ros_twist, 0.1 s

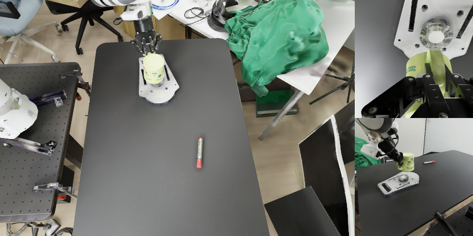R 507 237 154, 9 -48 -87, 95 29 -7, 17. Camera 582 -455 927, 3 46 -89, 100 -6 0

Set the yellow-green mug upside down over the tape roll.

twist: {linear: {x: -0.008, y: 0.085, z: 0.014}, angular: {x: -0.02, y: -0.17, z: 0.17}}
gripper: {position: 0.000}
